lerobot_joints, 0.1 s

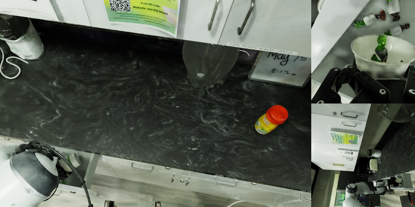R joints 48 44 -4 -121 -28 151 130, 376 318 -108, 7 -32 -95, 86 50 -10, 77. Camera 160 -94 1026, 44 0 -90, 1 -100 1
{"j1.pos": 48.2, "j2.pos": 44.3, "j3.pos": -3.8, "j4.pos": -120.6, "j5.pos": -28.4, "j6.pos": 150.6, "j7.pos": 129.7, "grip.pos": 87}

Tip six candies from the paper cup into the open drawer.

{"j1.pos": 48.5, "j2.pos": 44.3, "j3.pos": -4.1, "j4.pos": -120.6, "j5.pos": -28.5, "j6.pos": 150.7, "j7.pos": 129.8, "grip.pos": 86}
